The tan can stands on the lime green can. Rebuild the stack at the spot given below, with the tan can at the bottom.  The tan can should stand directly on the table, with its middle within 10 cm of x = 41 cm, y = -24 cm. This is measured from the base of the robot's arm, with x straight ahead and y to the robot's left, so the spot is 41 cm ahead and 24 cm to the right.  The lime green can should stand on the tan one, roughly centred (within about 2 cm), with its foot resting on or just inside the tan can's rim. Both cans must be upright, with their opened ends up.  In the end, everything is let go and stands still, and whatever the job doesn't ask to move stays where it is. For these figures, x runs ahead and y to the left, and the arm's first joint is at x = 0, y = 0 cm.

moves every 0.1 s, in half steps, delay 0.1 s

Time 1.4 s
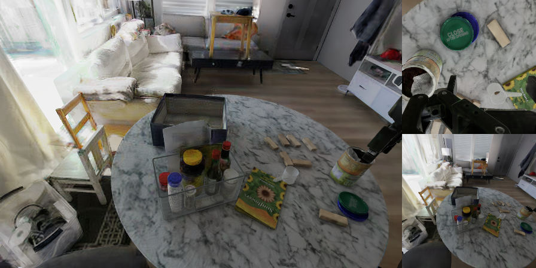C538 R622590343495600497412494454087e650472240

R572542561504524490500
R560532553503518491500
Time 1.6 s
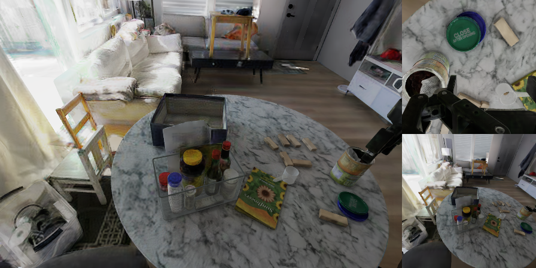C538 R625593346496600498409495458087e649472243

R562530554503516491500
R560528555503512491500
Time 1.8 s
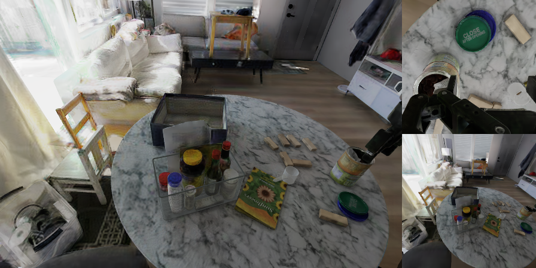C538 R630596349497600498407496462087e648472247

R560526555504512493500
R556524551503510494500
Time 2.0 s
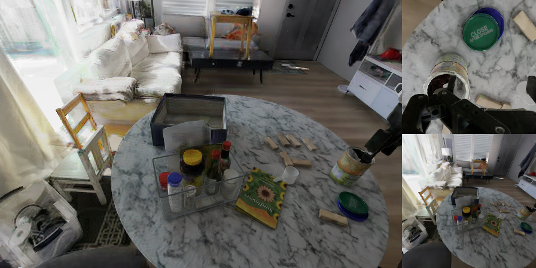C538 R633598352498600499406497465087e647472250

R546518544503506494500
R538512539
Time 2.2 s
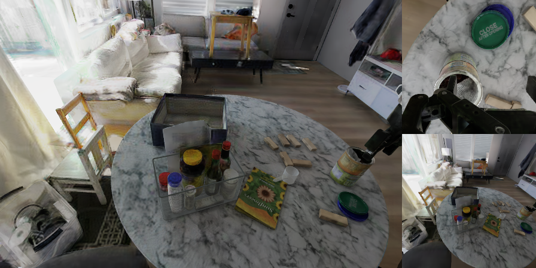C538 R637600354499600499405499468087e646472253

R533508535
R529506531
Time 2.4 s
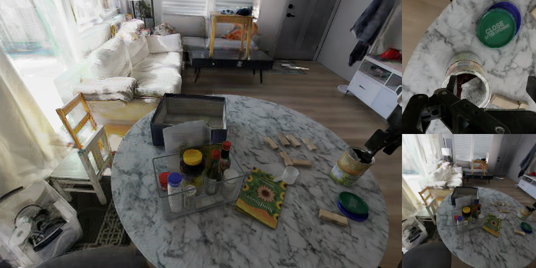C538 R639601356500600499405500469087e645472255

R527504529
R525504526
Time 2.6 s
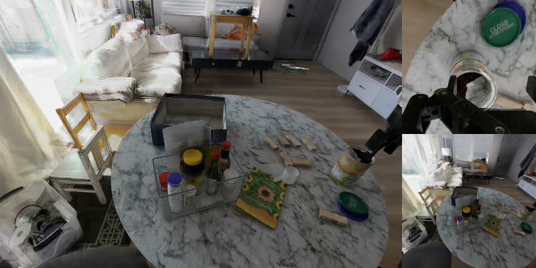C538 R641602357501600499405500469087e644472257

R522504526
R522504526
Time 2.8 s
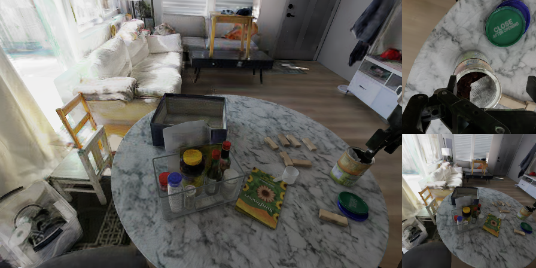C538 R643602358501600499405501469087e644473258

R517502525
R513502521
